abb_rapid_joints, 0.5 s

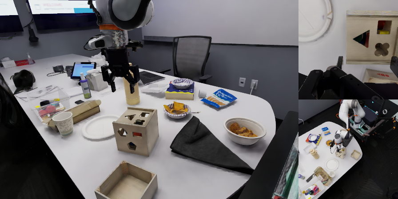R joints -10 28 34 -109 -19 132 -84, 586 227 247, 0 0 -100, -90 -44 0, 78. Camera 68 550 483, 68 -60 -42, -68 -73 -8
MoveAbsJ [-9.9,28.2,33.6,-108.9,-19.5,131.8,-83.9], vmax, fine, tool0;
g_MoveTo 77.6;

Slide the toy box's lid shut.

MoveAbsJ [-10.2,27.5,33.8,-109.5,-19.1,131.9,-84.2], vmax, fine, tool0;
g_MoveTo 87.4;
